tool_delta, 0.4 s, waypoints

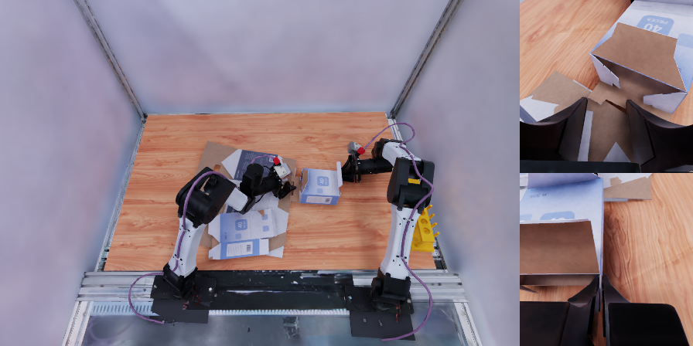R 275 926 563, -96 28 6, 10 14 98, 2. L 99 920 540, 88 21 42, 41 10 -91, 52. Camera 953, -2 85 53, 100 2 0

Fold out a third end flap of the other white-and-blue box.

R500500500500500500498 L502502500499501501501
